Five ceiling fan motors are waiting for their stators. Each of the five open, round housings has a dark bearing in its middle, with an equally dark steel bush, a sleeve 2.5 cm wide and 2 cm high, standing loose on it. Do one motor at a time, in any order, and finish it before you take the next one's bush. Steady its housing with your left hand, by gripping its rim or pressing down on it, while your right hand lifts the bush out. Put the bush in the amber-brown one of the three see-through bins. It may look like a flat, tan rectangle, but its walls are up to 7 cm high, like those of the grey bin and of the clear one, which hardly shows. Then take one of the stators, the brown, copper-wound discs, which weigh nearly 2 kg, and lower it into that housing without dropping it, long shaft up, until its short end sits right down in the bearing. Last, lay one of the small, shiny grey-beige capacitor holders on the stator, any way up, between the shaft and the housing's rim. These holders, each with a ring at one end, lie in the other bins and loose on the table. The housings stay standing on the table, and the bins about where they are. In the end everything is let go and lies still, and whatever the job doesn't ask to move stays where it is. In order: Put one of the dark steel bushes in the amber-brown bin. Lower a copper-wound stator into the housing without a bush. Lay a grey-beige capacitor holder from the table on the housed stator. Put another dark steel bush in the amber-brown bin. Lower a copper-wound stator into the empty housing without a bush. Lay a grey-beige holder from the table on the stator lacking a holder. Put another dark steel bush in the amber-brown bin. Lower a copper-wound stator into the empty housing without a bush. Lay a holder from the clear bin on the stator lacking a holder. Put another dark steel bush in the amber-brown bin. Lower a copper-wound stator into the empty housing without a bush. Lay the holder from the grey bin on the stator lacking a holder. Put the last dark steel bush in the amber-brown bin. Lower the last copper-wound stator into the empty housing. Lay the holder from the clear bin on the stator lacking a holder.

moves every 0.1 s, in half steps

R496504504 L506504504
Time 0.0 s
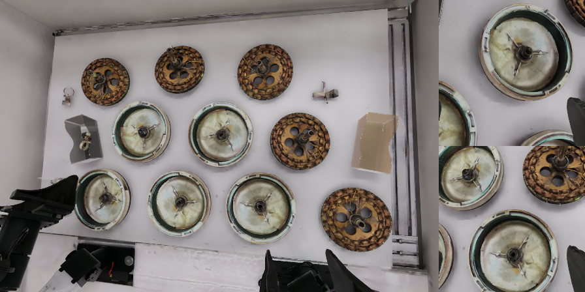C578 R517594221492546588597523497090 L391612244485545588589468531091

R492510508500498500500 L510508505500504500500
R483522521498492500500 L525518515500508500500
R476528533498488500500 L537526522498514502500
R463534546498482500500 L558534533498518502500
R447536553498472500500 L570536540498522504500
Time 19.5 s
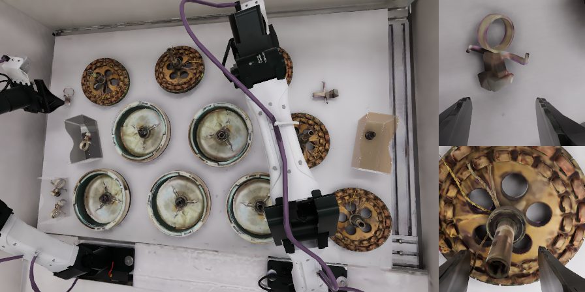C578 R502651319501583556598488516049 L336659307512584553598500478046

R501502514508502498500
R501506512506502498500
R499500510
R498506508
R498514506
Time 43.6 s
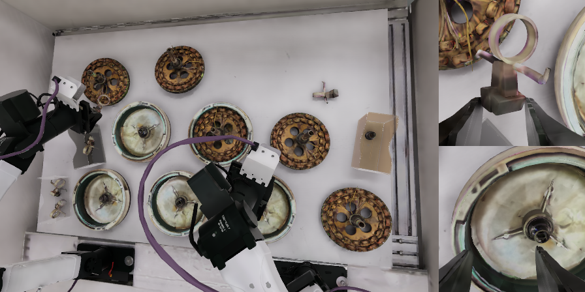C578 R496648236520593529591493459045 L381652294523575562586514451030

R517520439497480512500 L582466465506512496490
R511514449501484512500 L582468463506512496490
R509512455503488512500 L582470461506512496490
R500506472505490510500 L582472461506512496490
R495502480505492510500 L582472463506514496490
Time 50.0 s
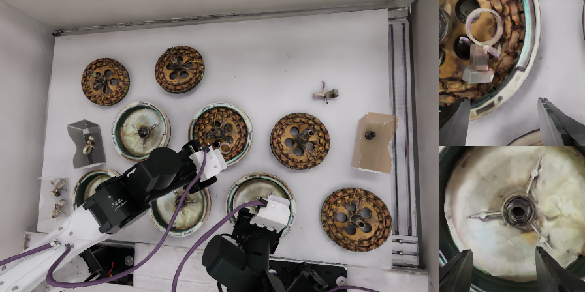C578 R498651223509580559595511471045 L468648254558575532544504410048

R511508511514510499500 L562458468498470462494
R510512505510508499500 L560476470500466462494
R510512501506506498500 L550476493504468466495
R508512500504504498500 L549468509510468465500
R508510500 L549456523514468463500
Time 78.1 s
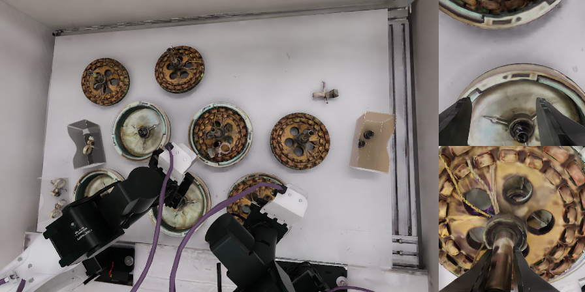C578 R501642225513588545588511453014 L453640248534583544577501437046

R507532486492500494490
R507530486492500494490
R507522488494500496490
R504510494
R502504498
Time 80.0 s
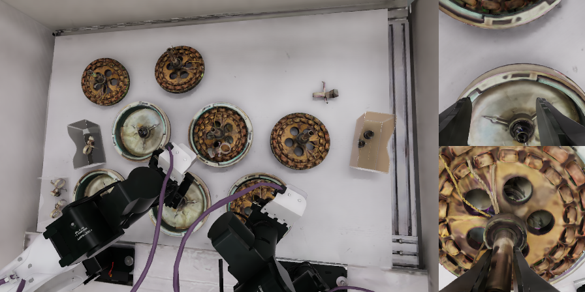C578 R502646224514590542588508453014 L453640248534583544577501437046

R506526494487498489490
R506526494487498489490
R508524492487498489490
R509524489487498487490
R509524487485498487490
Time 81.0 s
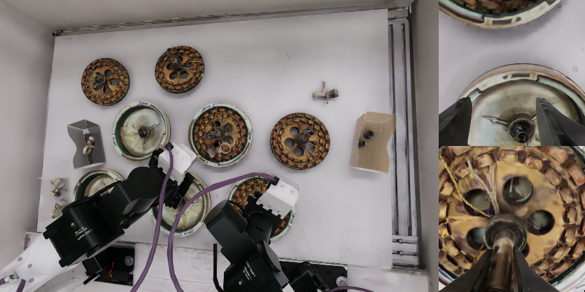C578 R501652225519591537588501452014 L453640248534583544577501437046

R515512481489496491490
R515510483489496491490
R515510481491496490490
R515510481491496490490
R515510483491496490490
R515510483491496490490
R513510483491498490490
R513508483492498492490
R513508483492498492490
R513506485492498494490
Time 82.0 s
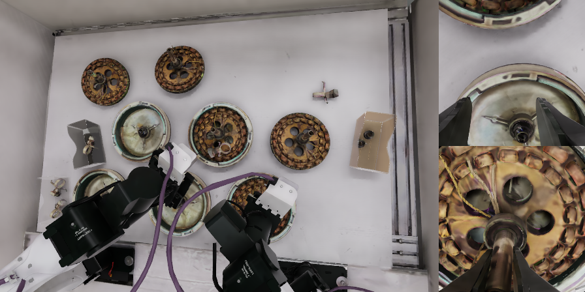C578 R501652225519591537588500453014 L453640248534583544577501437046

R511506485494498494490
R511506487494498494490
R511506487494498494490
R511506487494498494490
R511506487494498494490
R511506487494500494490
R511504487494500494490
R511504487494500494490
R511504487494500494490
R509504487494500496490
R509504487494500496490
R509504487494500496490
R509504487494500496490
R509504489494500496490
R509504489494500496490
R509504489494500496490
R509504489494500496490
R509504489494500496490
R507504490494500496490
R507496488494498496533
R507490488494498496533
R506474496496502498529
R487458523504506508500
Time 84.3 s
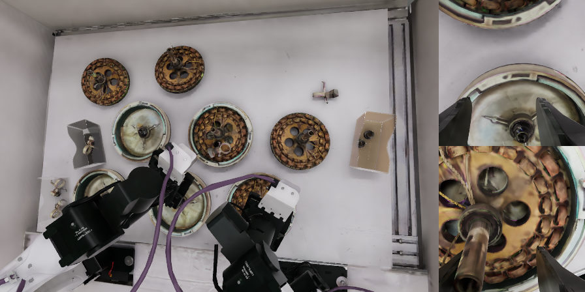C578 R504652222524592532589493455046 L453640248534583544577501437046

R487452549509518510500
R490454577513528511500
R492466605517540513500
R495470628527546512500
R499474654537550512500
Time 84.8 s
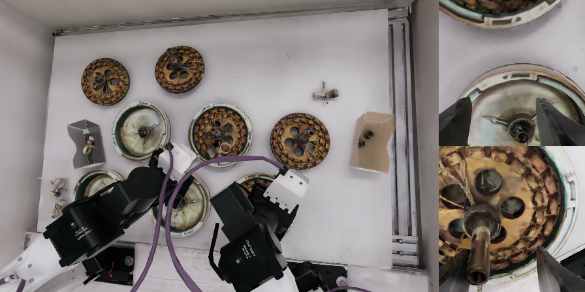C578 R506646226527594520582488445047 L453640248534583544577501437046

R497480662543550512500
R485490663543546518500
R481494665543546520500
R474494646545536519492
R477494650547536519492
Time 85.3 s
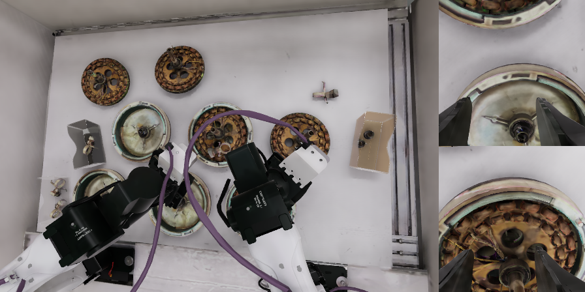C578 R511646240533593515569487428042 L453640248534583544577501437046

R481494653549538519495
R478492643547534519494
R487496653549536519494
R493498655549538517495
R488494645549532517495
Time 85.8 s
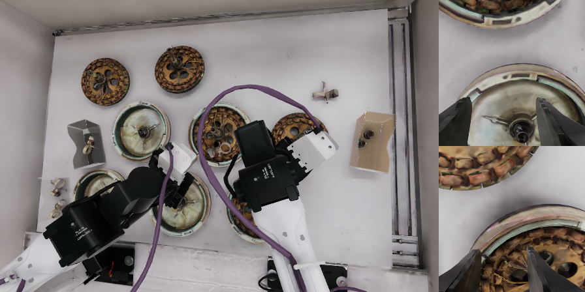C578 R514647250534593514558491419033 L453640248534583544577501437046

R497496654551536515495
R503496656551538515500
R498494646551534513500
R509496652551536513500
R515498651551538511500
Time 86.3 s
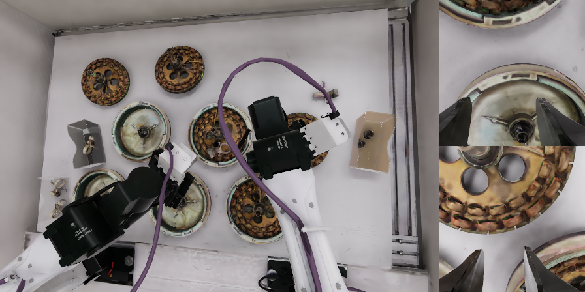C578 R518649261536593513545495411029 L453640248534583544577501437046

R526496665553542511500
R519496649551536509500
R524498647551536509500
R528498647552538507500
R539498662554542507500
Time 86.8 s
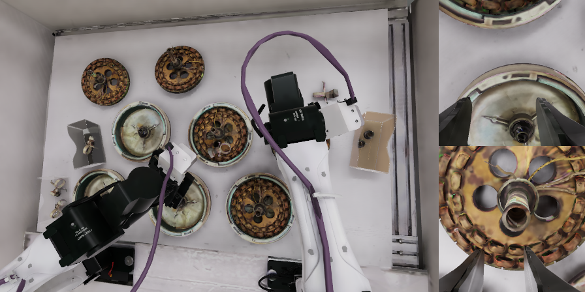C578 R524651272537592512531500405029 L453640248534583544577501437046

R532496644552536505500
R536498642552536503500
R551502651556540501500
R551500651556536501500
R551500647558534499500
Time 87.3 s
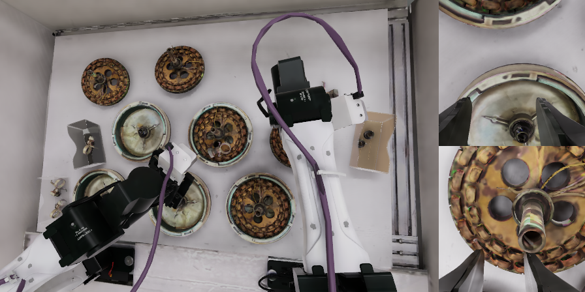C578 R525651275535593506522498403029 L453640248534583544577501437046

R554502641558530495500
R554500641560528493500
R554500641560526491500
R554500641560526491500
R554500641560526491500
R554500641560526491500
R554500641560526491500
R554500641560526491500
R554500641560526491500
R554500641560526491500
R554500641560526491500
R500500500500500500500
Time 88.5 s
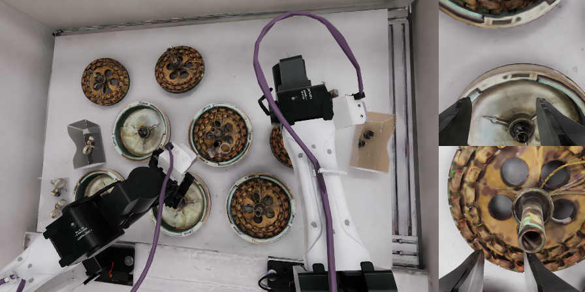C578 R525651275535594505520498402029 L453640248534583544577501437046

hold
R502500508
R500500536516504501500
R497502556526506502500
R496502562530508502500
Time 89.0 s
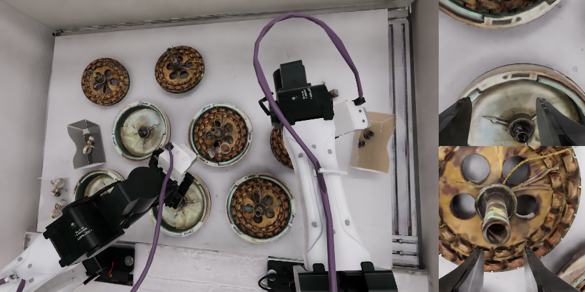C578 R526651268536593495523486404029 L453640248534583544577501437046

R496502562528506502500
R495502558528506502500
R497502552524506503500
R497500544520504501500
R498500534516502501500
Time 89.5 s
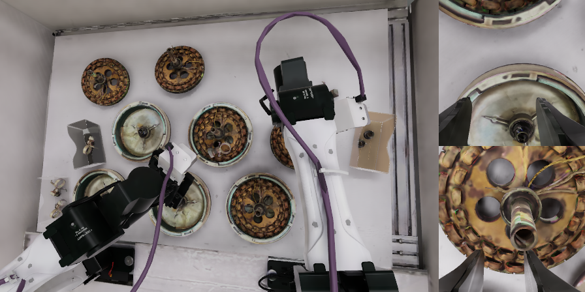C578 R525651273535594502520494402029 L453640248534583544577501437046

R498500526512500501500
R497500518508500502500
R498500508
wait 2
R498496504
R496490508500498500500
R493480514
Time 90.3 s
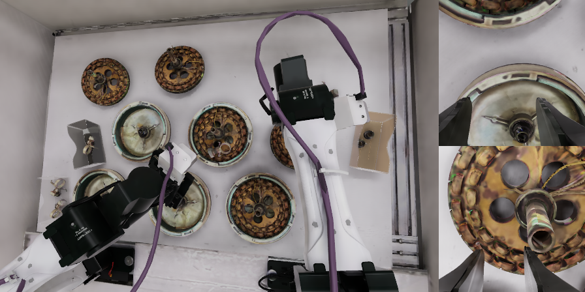C578 R525651276535594506519499402029 L453640248534583544577501437046

R489468523
R495462518500498500500
R500462504496500498500
R514476505498504496500
R523486515500508496500
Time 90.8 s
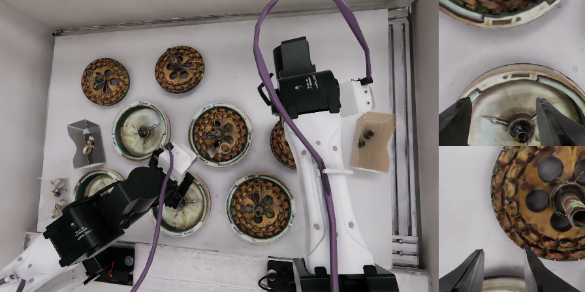C578 R525643283534593513519507402029 L453640248534583544577501437046

R538512532506514496500
R547530543510518495500
R549542553516518495500
R544546560520518495500
R529542544514512495500
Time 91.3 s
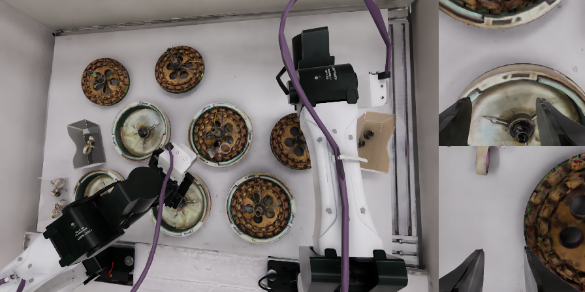C578 R532646290538591517509515402029 L453640248534583544577501437046

R524544537512510495500
R522542531508508496500
R522542527508508496500
R519538521506508496500
R517536515502506496500
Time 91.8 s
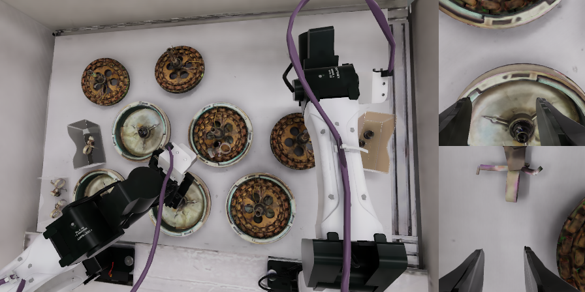C578 R537651298541588524504524403029 L453640248534583544577501437046

R513532511500506498500
R513532509
R513530509498504498500
R512526507
R510522507
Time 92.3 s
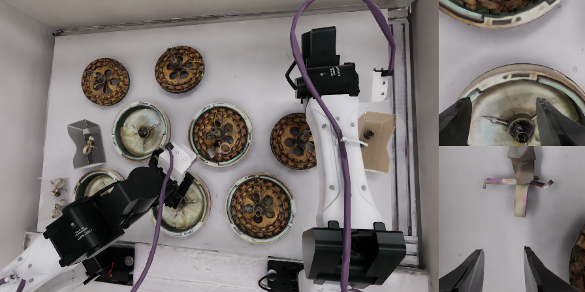C578 R539654300542588524502526403029 L453640248534583544577501437046

R508520508
R506516506
R504512504
R504506504
R502502504
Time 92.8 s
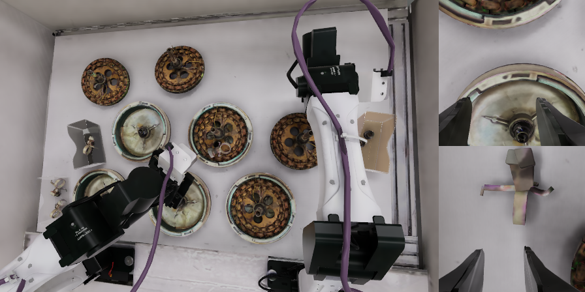C578 R539656301542588523501525403029 L453640248534583544577501437046

R502502504
hold
hold
hold
hold
R502500496
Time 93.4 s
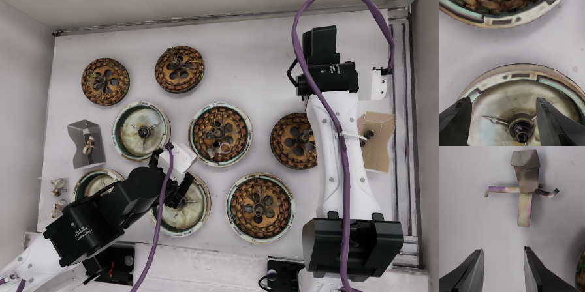C578 R540656302542587523501525403029 L453640248534583544577501437046

R500500496
R500500496
hold
R506504494500502500500
R512510493
R518526491500506500500
R519540487498508500500
R517546487498508500500
R510546493
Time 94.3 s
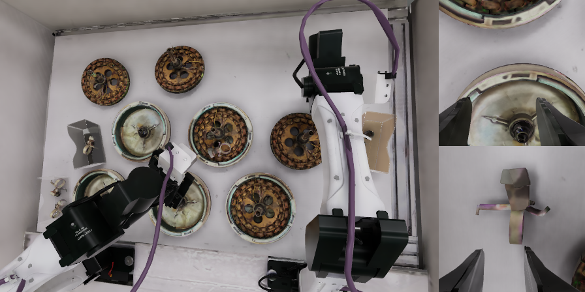C578 R543659300543587522499525403029 L453640248534583544577501437046

R506544498
R504544498
R504544496
R504540496
R504538496
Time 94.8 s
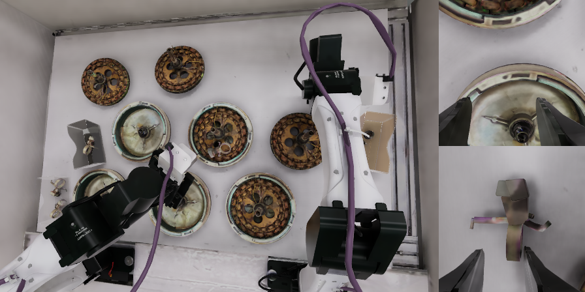C578 R544663301544587522498525403029 L453640248534583544577501437046

R502536496
R502532494
R500528492
R500524492
R499522490
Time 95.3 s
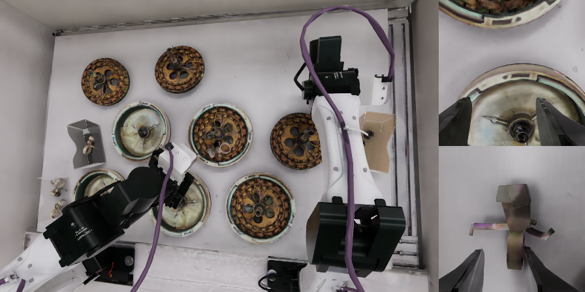C578 R544665302544587522498526403029 L453640248534583544577501437046

R499522490
R499520490
R499516490496502500470
R500508494498502500471
R500502498500502500482
